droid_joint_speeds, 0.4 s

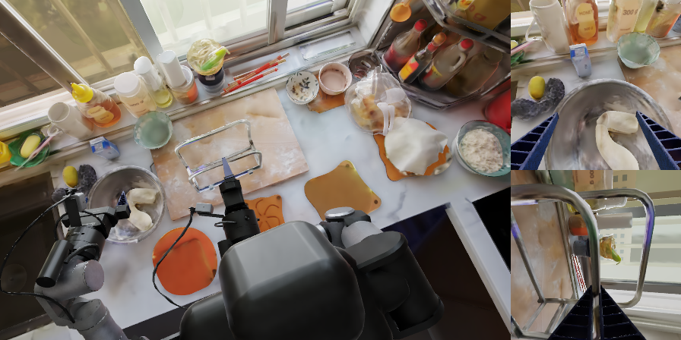R joints -27 -12 72 -116 62 95 -105, 389 -23 194, 98 -5 -19, 19 -4 98, 9. L joints -2 29 23 -125 48 74 101, 435 323 164, 77 -22 -60, -25 -97 2, 103. Camera 132 -9 1065, 22 -10 -97, -39 -92 0

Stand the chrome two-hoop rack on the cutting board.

[0.09, 0.10, -0.05, 0.09, 0.10, -0.05, -0.03, 1.00, 0.00, 0.00, 0.00, 0.00, 0.00, 0.00, 0.00, 0.00]
